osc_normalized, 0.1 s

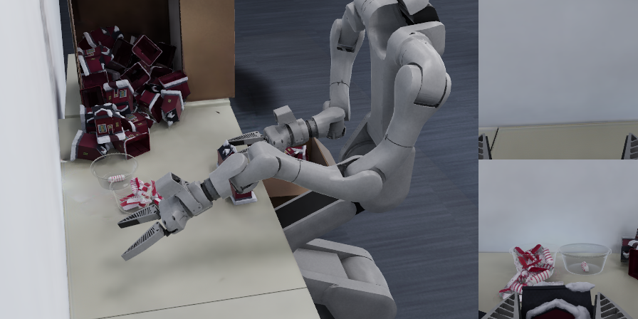R 153 -171 98, 99 9 -13, 9 -100 -1, 66. L 503 241 137, 88 3 -47, 1 -100 -3, 119. Base. Camera 492 1695 1333, -16 -82 -56, -98 19 0

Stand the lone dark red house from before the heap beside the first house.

[-0.002, 0.001, -0.005, -0.001, 0.006, -0.002, -0.01, 0.000, 0.000, 0.000, 0.000, 0.000, 0.000, -0.98, 0.000, 0.000, 0.000]
